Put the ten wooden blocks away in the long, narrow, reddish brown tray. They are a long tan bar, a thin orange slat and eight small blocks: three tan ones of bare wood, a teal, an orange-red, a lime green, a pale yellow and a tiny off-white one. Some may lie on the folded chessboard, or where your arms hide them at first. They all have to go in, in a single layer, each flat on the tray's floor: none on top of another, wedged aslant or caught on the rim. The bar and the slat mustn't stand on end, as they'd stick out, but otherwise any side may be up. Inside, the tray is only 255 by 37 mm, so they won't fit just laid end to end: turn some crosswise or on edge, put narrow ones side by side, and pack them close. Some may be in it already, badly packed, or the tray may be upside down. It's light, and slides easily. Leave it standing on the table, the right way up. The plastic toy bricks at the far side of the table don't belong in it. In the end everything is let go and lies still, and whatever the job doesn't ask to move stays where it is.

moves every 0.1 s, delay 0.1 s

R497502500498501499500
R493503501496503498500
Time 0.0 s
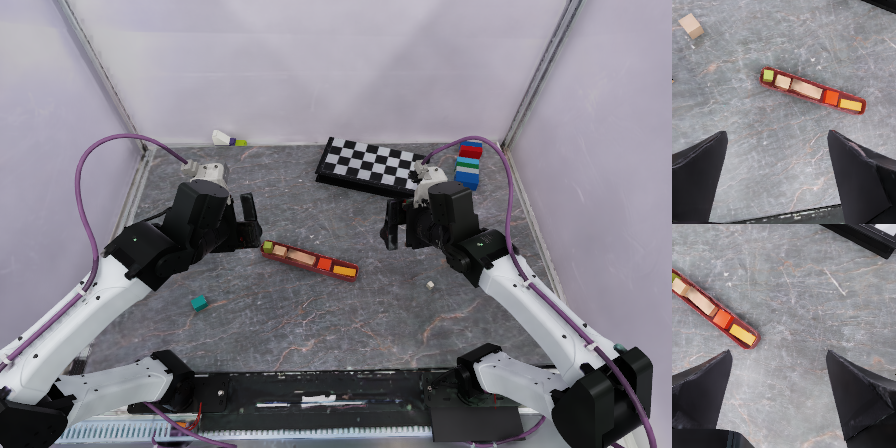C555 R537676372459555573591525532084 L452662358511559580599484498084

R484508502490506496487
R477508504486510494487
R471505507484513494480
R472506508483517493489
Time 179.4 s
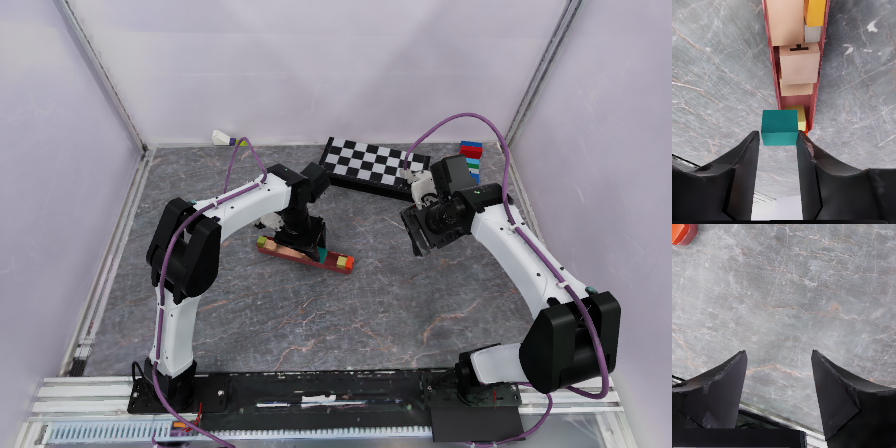C555 R552688368474589538588505547058 L491708370503600500533499594029

R504501503505503503500 L514500505500496499490
R504501503505503503500 L513498505501496498490
R503502503504502503500 L512496507501497498490
R502504503504501503500 L510497507502497498490
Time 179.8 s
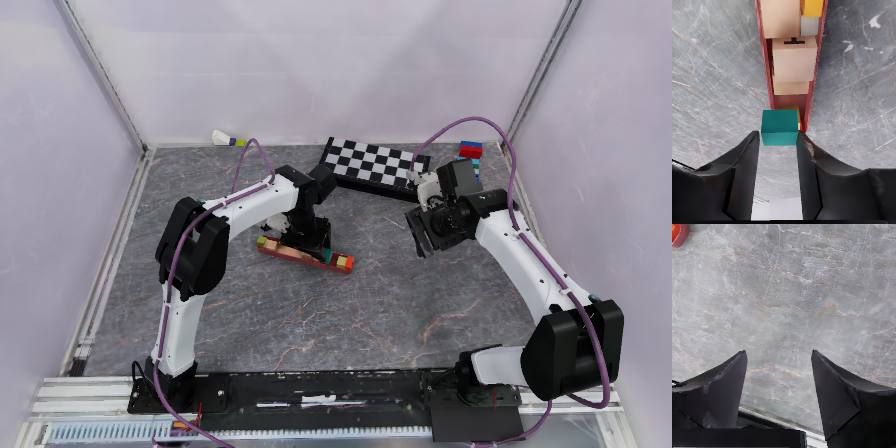C555 R554688368475588540590506544058 L494710371502600499530500595029

R500505503504501502500 L509499507502498498490
R499505503504500502500 L508499506
R498502503503500502500 L507499505
R498500504504500502500 L506499505
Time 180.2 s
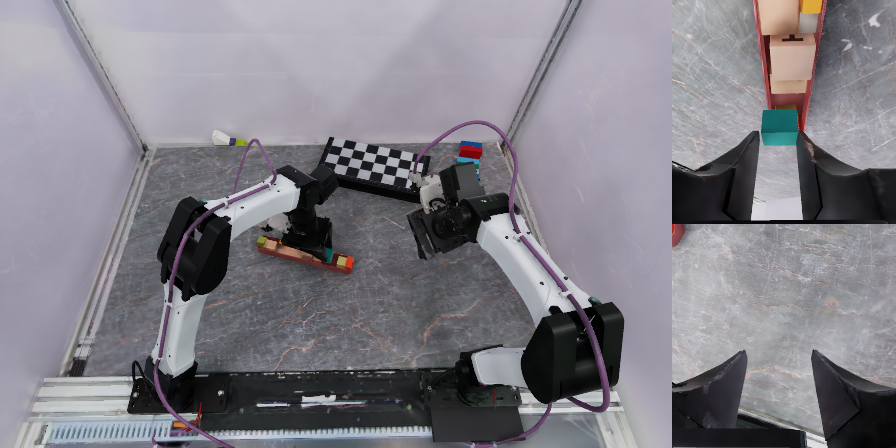C555 R555690368474588541590506543058 L494710371502600500529500596029

R498499504504500502500 L506498505
R498499504504500502500 L506498505
R498499504503500502500 L506497504
R498500503503500501500 L505497504
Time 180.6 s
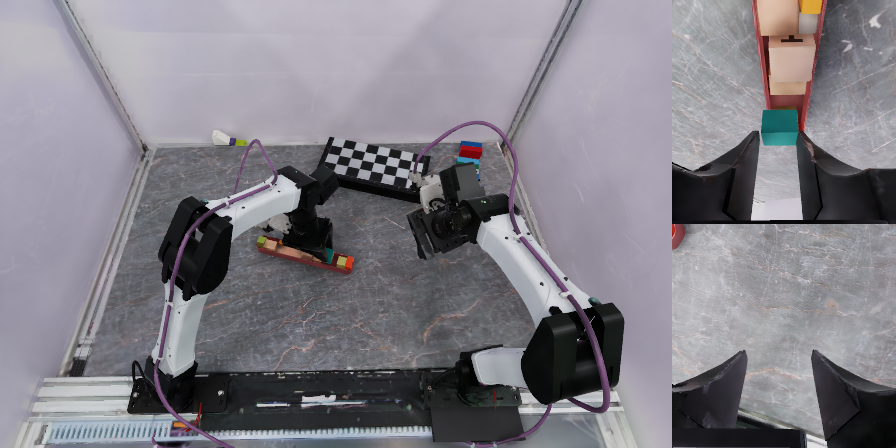C555 R555690368474587542590506543058 L495711371502600500529500596029

R499500503 L504496504
L502497503
hold
hold
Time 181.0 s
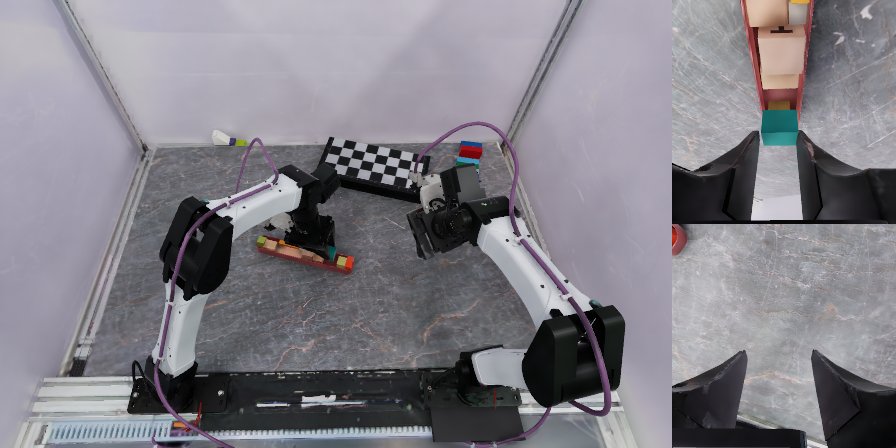C555 R554690369473586544590506543058 L496710372504600501528498596029

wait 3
L500502499
L500504500
L501506500
L502508500
L502508500
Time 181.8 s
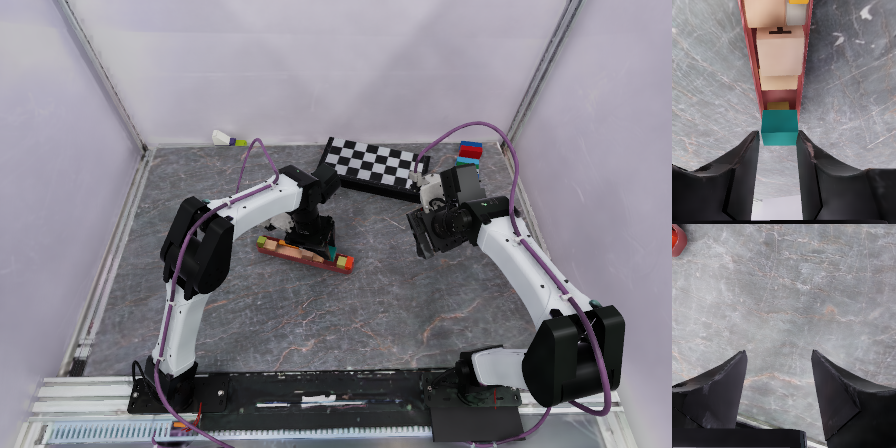C555 R554690369473586544590506543058 L496710373503600501528498596029

L501508499
L500508498
L500508497
L499508496
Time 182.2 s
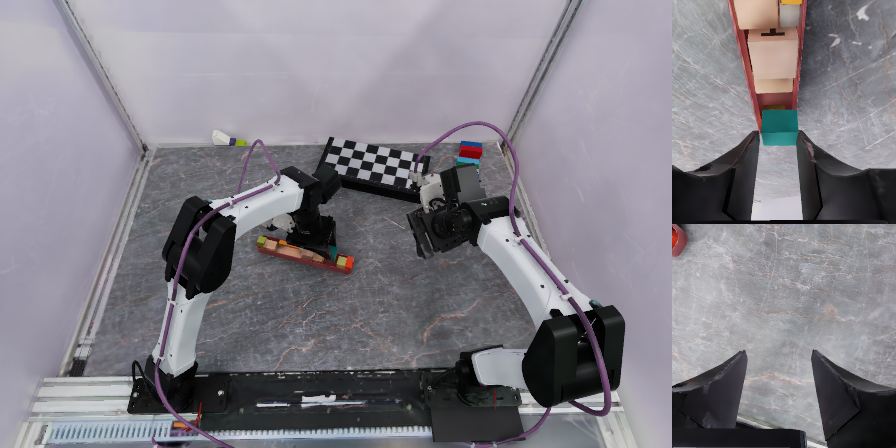C555 R554690369473586544590506543058 L497711374504600502528496596029

L497508495
L497508494
L496508494
L496508494
L497508494
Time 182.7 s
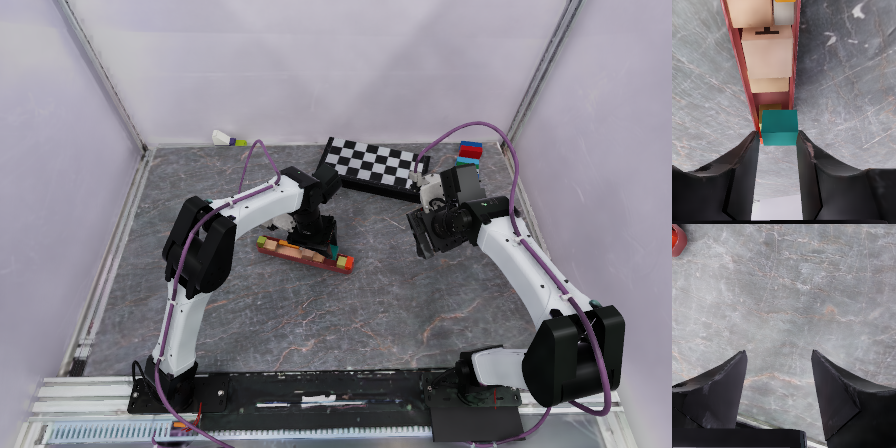C555 R554690369473586544590506543058 L497712374505600502528496596029

L497506495
L499503497
hold
hold
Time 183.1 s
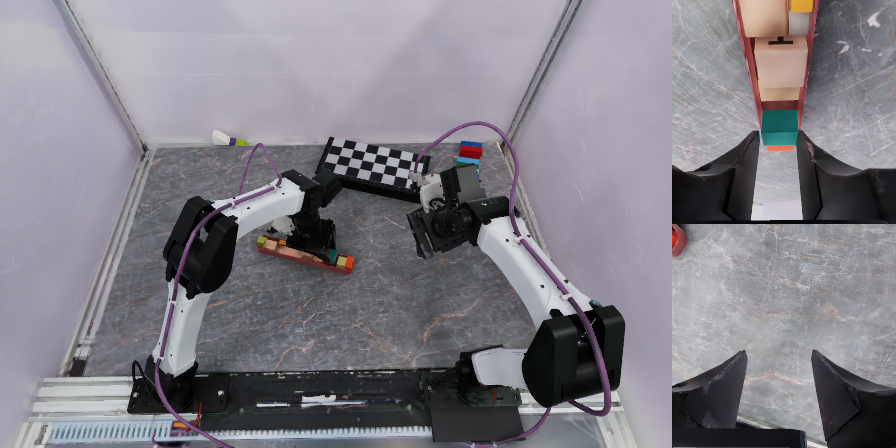C555 R554690369473586544590506543058 L497714372503600501528498596029

hold
L500501500
L499502500
L499505499499500500490
L499506499498500501490
L499507499
